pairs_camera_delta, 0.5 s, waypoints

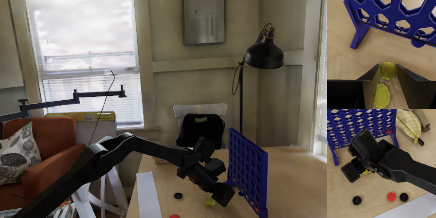R 202 302 768, 64 65 42, 43 15 -89, 27. Camera 486, -6 -98 -19

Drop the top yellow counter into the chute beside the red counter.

position x=-15 y=-14 z=-9 rotation rx=+0.0 ry=+0.4 rz=-0.3 grip=-6
